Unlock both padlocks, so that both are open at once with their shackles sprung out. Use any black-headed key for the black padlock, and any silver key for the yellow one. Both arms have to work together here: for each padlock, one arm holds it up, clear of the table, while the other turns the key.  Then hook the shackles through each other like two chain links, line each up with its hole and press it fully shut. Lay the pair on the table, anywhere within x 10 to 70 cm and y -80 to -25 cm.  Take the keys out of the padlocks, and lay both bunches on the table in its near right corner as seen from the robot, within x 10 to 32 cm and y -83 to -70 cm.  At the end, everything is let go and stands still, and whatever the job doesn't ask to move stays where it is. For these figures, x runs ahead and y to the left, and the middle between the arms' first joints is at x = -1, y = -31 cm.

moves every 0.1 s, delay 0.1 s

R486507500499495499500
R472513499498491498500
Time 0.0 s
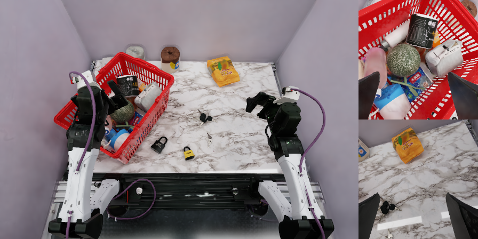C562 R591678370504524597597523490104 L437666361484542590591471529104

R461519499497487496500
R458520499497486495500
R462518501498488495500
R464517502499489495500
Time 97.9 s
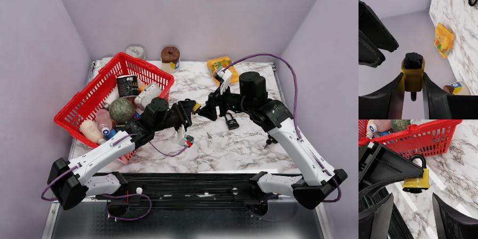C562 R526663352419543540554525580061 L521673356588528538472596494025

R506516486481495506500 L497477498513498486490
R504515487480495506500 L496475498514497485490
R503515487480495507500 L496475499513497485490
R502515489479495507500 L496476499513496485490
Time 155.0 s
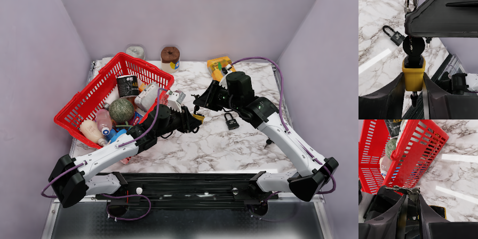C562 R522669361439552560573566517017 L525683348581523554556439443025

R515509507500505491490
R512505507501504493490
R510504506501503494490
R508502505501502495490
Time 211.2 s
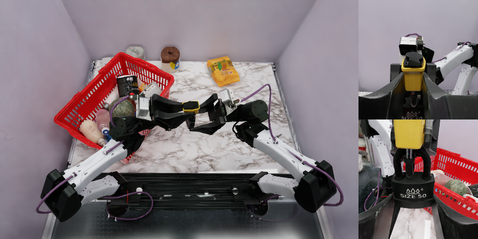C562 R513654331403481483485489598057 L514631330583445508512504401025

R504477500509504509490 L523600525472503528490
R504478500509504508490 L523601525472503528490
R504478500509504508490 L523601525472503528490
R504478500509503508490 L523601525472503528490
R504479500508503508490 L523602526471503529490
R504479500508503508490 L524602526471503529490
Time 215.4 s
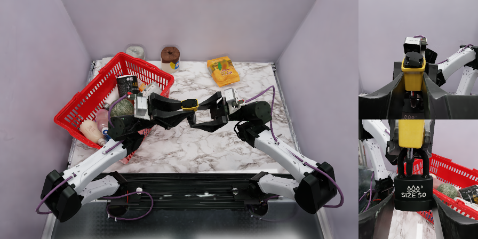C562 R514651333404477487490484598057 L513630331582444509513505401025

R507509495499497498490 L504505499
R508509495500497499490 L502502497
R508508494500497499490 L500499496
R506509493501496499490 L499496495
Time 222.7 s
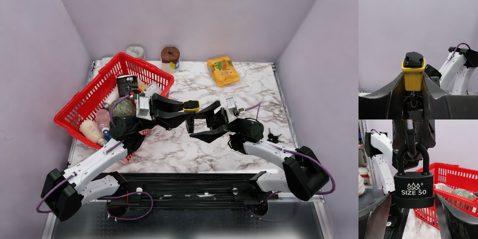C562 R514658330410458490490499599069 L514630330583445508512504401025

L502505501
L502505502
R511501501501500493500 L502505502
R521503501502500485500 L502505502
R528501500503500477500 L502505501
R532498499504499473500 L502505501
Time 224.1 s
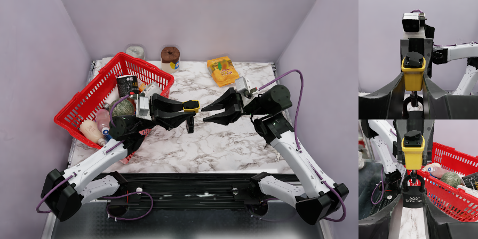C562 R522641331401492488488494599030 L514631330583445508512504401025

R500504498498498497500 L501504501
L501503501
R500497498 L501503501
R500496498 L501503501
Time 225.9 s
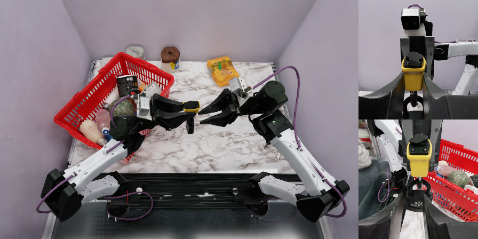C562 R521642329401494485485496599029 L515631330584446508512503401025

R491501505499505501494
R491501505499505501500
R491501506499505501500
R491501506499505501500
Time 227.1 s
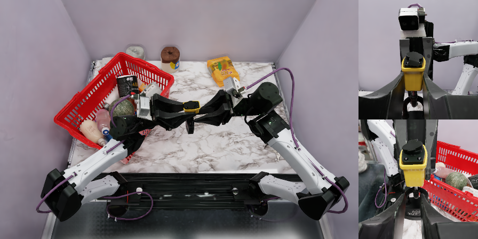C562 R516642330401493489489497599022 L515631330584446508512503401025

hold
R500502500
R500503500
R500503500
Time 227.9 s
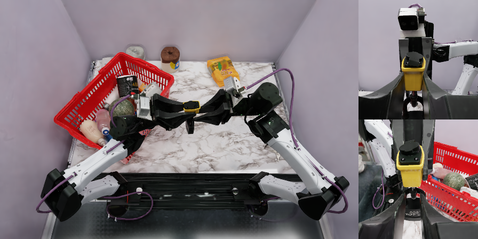C562 R516642330401492490491497600022 L515631330584446508512503401025

hold
hold
R500500499500500500477
R500500499500500500477
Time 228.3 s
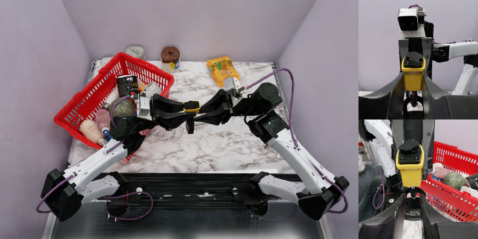C562 R516642330401492490491497600012 L515631330584446508512503401025

R500500499500500500488
R500500500500500500493
R500500500500500500493
R500500500500500500493
R501495499502502501493 L502506502499501502490
R502490498503503502493 L504511503497501504490
R503482496506505505493 L507520506495501507490
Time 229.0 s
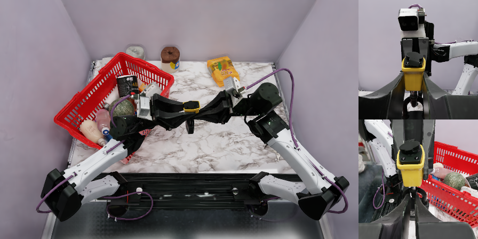C562 R516642330401492491491497600007 L515631330583446508512503401025

R504473495510506507493 L511530509492502510490
R505467493512505509493 L513536510490503512490
R506461491514503510493 L515543511489503514490
R506462491514500510493 L515543511489503514490
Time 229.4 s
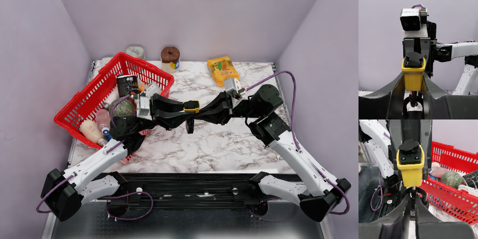C562 R516642330400492495495497600007 L515631330583445509512503401025

R506462491514498509493 L515544511489503514490
R506462491514496509493 L515544511489503514490
R506462490514494509493 L515545511488503514490
R506463490514493509493 L515545511488503514490
R505463490514492508493 L515545511488503514490
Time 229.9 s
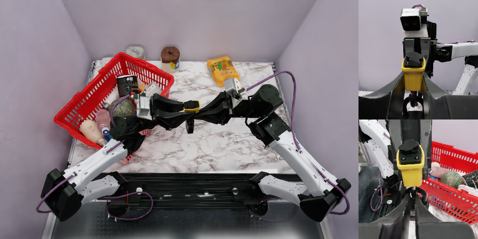C562 R516642330400492494494497600007 L515631331583445509512503401025

R505462489515491508493 L515546511488503514490
R505462489515491508493 L515546511488503515490
R505461489515491508493 L515544510488503514490
R505459489515491509493 L514540509489503514490
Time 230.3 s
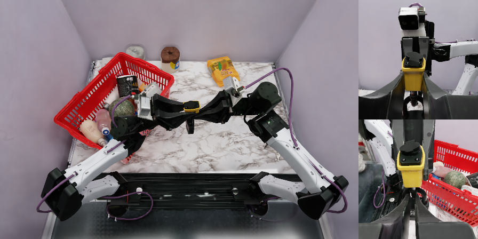C562 R516643331401493489489498599007 L515633331584446510513501401025

R505459488515491509493 L513538508490503513490
R504459488516491509493 L513537508490503513490
R506451486517497511493 L515541508489504514490
R507443483519503513493 L516545508488505516490
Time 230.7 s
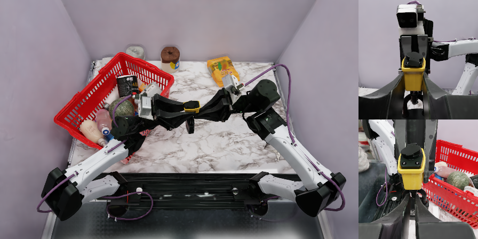C562 R516643331401493485485499599007 L515634332584446511513501401025

R508438482520504514493 L517549508487505517490
R509434481521504515493 L518552508486506518490
R508438481521502514493 L517552509486505517490
R508441482521500514493 L517551509485505517490
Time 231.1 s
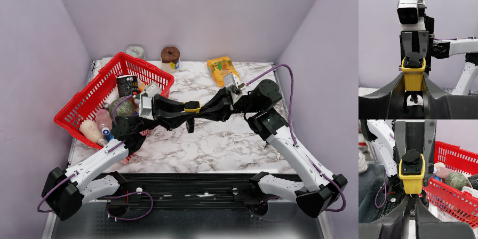C562 R516641331401493488488499599007 L515634332584447510513501401025

R508441482521500514493 L516550509486505517490
R508442482521500514493 L516550508486505517490
R506453485517500511493 L512536506490504513490
R504462488513500508493 L508523503493503509490
R503467490511500507493 L507517502495502507490
R502473491509499505493 L505511501497502505490
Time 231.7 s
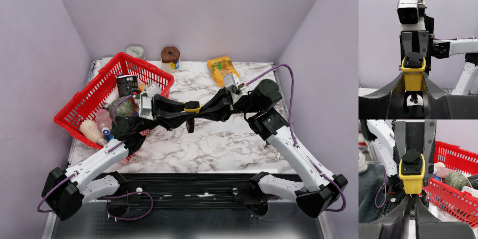C562 R516641331401493488488499599007 L515634332584447510513501401025

R501478492507499504493 L503506500498502504490
R501481493506499503493 L502502498499501503490
R500484493504499503493 L500498497500501502490
R500486494504499502493 L499495496501501501490
R500488494503499502493 L498493495502501500490
R499491495502499501493 L497490495503501499490
R499492495 L497489494503501499490
R499494495501498500493 L496486493504501498490
R499497496500498500493 L495484492505501497490
R499497496 L495484493505501497490
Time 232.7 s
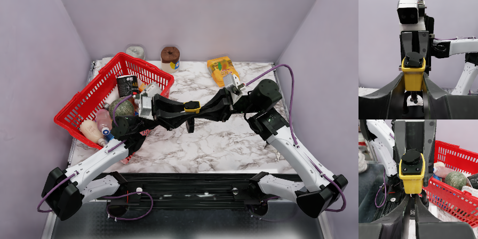C562 R516641331401493488488499599007 L515634332584447510512501401025

R499497496 L495484492505501497490
R499497496 L495484492505501497490
R499497496 L495484492505501497490
R499497496 L495484493505501497490
R499497496 L495484493505501497490
R499497496 L495484493505500497490
R499497496 L495484493505500497490
R499497496 L495484493505500497490
R499497496 L495484493505500497524
R499497497 L495484493505500497524
R499497497 L495484493505500497523
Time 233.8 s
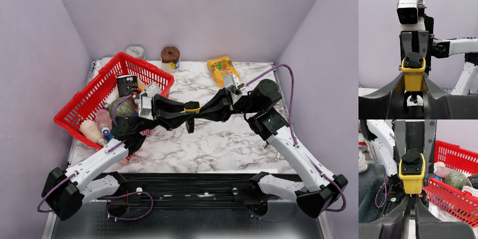C562 R516643330401495487487502599007 L515634331584446509512502401046

R501493500503500502493 L496486494504500498500
R502490502505501503493 L497490495
R503489501505501503493 L498495497
R502489501505501503493
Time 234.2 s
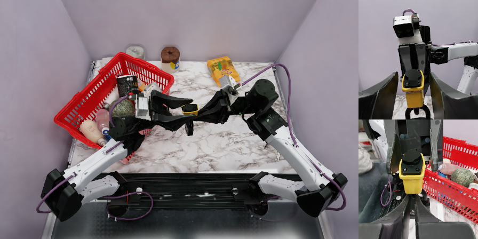C562 R515644330401496486486504599007 L514629330582443508513505401047

R513488501505500503493 L502504501
R525488502505500503493 L502504502
R535494507502503499493 L502504502
R539501508498505496493 L502504502
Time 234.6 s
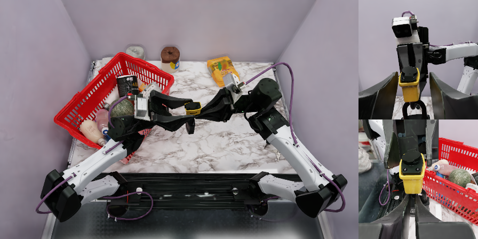C562 R519642332401495487487502599007 L514629329582443507513506401048

R529514510493509491493 L502503501
R519525514487511487493 L501503501
R511532515484513484493 L501503501
R509537519482515482493 L501502501
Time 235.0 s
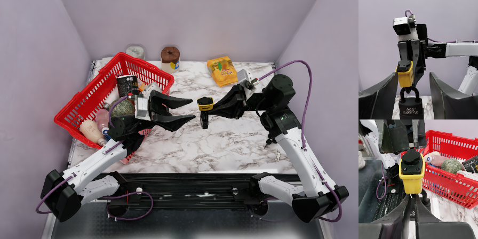C562 R528643336400500496496506600007 L514629330582444507513506401048

R509544522481517480493 L501502501
R511548523481518479493 L501502501
R513549520482517478493
R515546516483516478493
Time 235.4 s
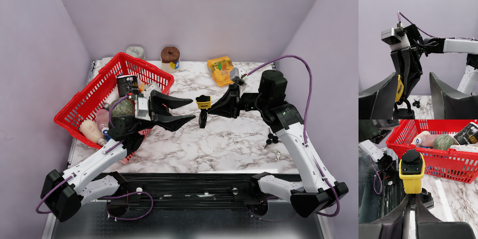C562 R530655343403520513518523596007 L514630330583444507513506401048

R516542512485515478493
R516540510485513479493
R517539507486513479493
R517538506486512479493
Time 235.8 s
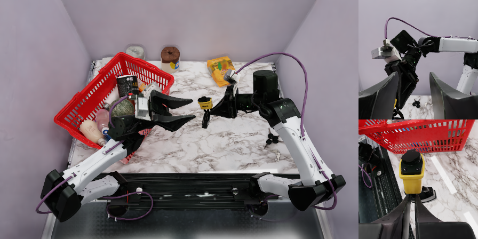C562 R534666349412540524537530588007 L514630330583444507513506401048

R517538503486511478493
R517536501486510479493
R518535500486510479493
R520535499486510478493
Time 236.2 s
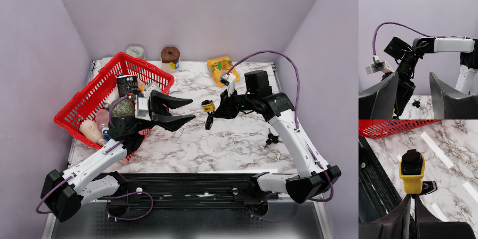C562 R539678352426561529555530577007 L514630330583444507513506401048

R521533497486510478493
R522533496485510478493
R523532494485511478493
R524531492484511477493
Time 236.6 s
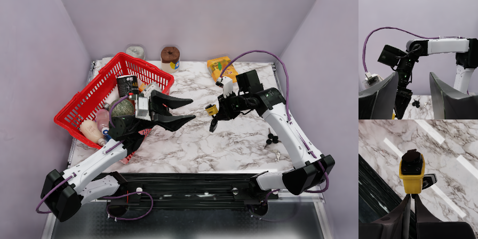C562 R545688354445579528569525568007 L514630330583444507512505401048

R525529490484510477493
R526528489484510476493
R529527487484510476493
R531527485483510475493
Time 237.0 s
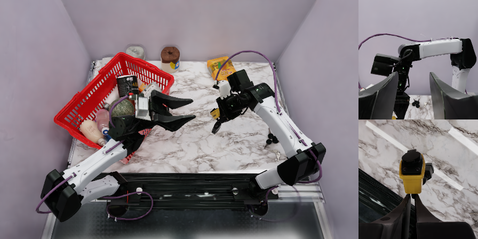C562 R552699356469592522581514556007 L514630330583444507512505401048

R531529484483509475493
R532532483483509474493
R526535482485506480493
R520537480488504485493
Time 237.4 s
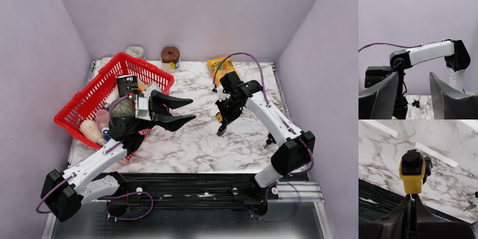C562 R557706357486598516587504549007 L514630330583444507512505401048

R514535482490502490493
R509533487491501492493
R500528502492500494493
R494527513493500495493
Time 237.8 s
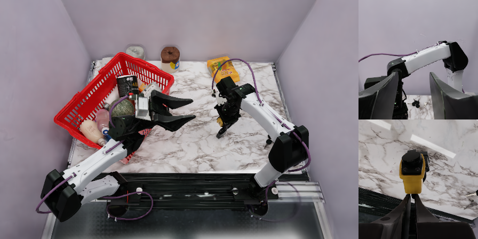C562 R559716357493599513589500546007 L514630330583444507512505401048

R496521508493500495493
R496512507494500496493
R497505505495500497493
R496508505495499496493
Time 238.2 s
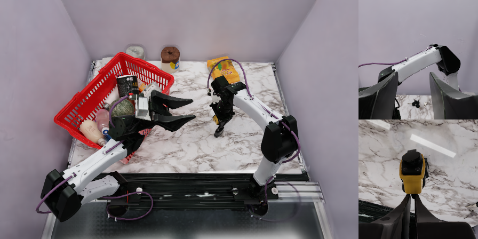C562 R556721364494599512589500546007 L514630330583444507512505401048

R497515504493499495493
R498518501492499495493
R498518501492499495493
R499519500492500495493
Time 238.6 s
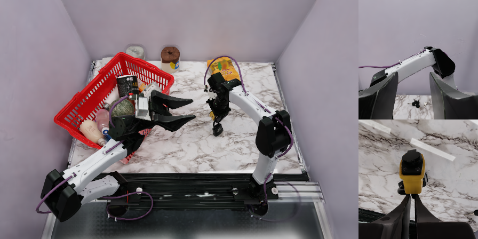C562 R552725371493599513589500546007 L514630330583444507512505401048

R500519499492500495493
R501519496492499495493
R504515491492499495493
R505513488492499495493
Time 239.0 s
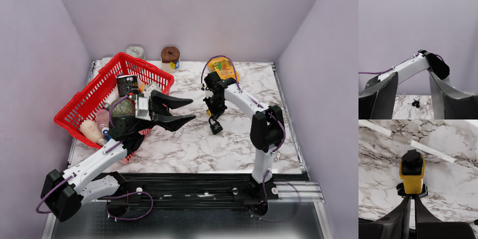C562 R549730376493599514589500546007 L514630330583444507512505401048

R506511486491499495493
R507512485491499494493
R506513486491499494493
R506513486491499495493
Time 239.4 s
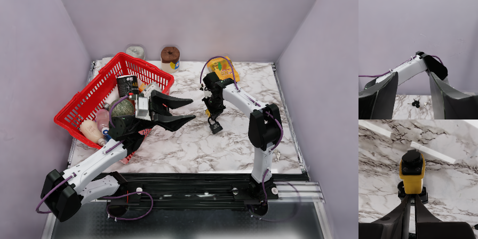C562 R549732377493599514589500546007 L514630330583444507512505401048

R506512486491499495493
R507509485492499495493
R507506484492499495493
R508504483492499495493
